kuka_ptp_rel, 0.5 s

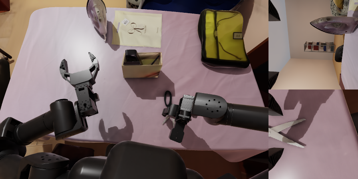R joints 71 -125 -50 -137 15 4 65, 277 -162 27, 0 0 -100, 22 98 0, 66. L joints -11 60 -24 -150 -117 -19 -88, 448 288 274, 91 41 -4, -41 91 -1, 94. Camera 149 22 852, 29 3 -96, 11 -99 0

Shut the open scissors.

R: PTP_REL {A1 2.17, A2 -1.36, A3 0.94, A4 1.31, A5 1.94, A6 1.03, A7 -1.70}
R: GRIP(60.2)
